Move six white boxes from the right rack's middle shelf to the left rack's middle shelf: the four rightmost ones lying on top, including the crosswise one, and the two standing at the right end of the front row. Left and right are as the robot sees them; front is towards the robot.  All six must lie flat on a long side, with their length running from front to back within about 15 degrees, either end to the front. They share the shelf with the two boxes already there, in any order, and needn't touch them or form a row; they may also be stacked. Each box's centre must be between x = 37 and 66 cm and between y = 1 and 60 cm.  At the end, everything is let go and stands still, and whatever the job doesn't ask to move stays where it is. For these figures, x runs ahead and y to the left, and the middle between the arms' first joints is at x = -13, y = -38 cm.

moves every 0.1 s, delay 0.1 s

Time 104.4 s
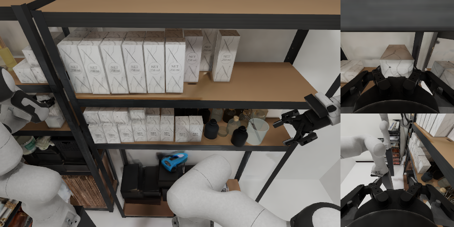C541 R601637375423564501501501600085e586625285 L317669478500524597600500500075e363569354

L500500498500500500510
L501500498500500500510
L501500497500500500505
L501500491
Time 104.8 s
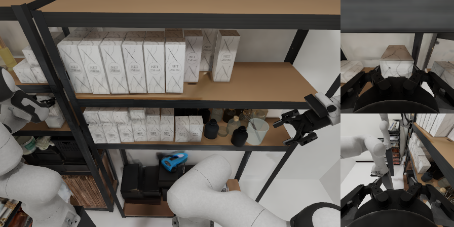C541 R601637375423564501501501600085e586625285 L317668478500524597600500500085e363569353

L503498485
L504494472
L505490459
L510486443496508497500
L515481431493517494500
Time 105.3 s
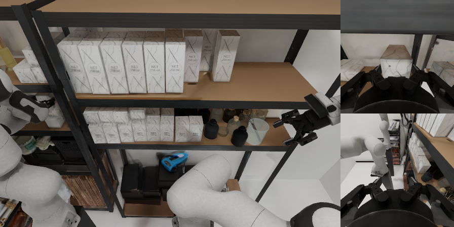C541 R601637375423564501501501600085e586625285 L318668474502526597600498499085e362568347

L517478426491522491500
L518478426490523490500
L522480428489524491500
L526483430487526491500
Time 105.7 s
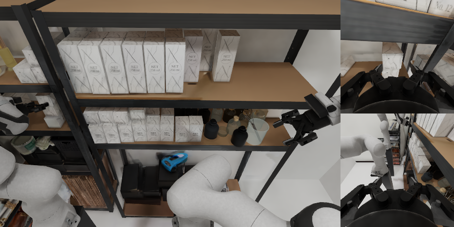C541 R601637375423564501501501600085e586625285 L320663458525535590597488478085e359567330

L533484427484530493500
L537485422480534494500
L547487420478537499500
L555488421477539504500
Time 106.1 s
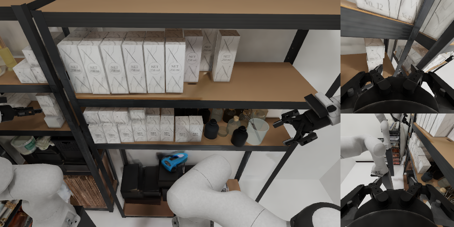C541 R601637375423564501501501600085e586625285 L330658437556547569583473451085e360569314

L564490430479539510500
L571492438481539514500
L576496446485538518500
L578499450488537520500
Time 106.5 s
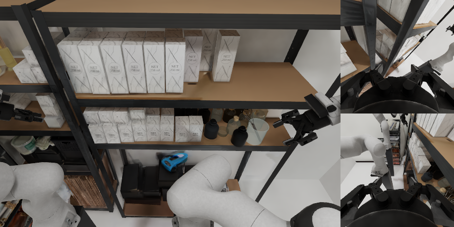C541 R601637375423564501501501600085e586625285 L349654417573561529559464427085e365572305

L580503454493535521500
L583506456496534521500
L584510459499532520500
L583513460501530519500
